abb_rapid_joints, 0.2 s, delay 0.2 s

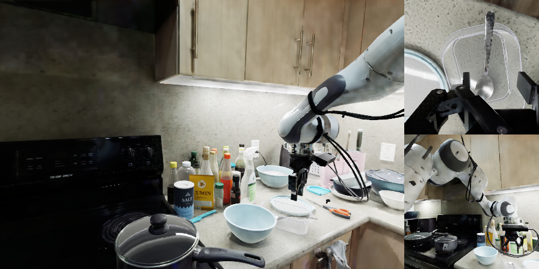R joints 0 28 -18 -101 12 128 -39, 636 -174 132, 0 1 -100, -31 95 0, 60. Camera 158 498 451, 88 -46 -12, -47 -88 2
MoveAbsJ [0.2,28.2,-17.8,-100.6,11.6,127.8,-39.1], vmax, fine, tool0;
g_MoveTo 60.2;

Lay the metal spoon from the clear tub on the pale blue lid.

MoveAbsJ [0.0,31.9,-17.1,-100.7,11.9,129.8,-39.5], vmax, fine, tool0;
g_MoveTo 36.0;
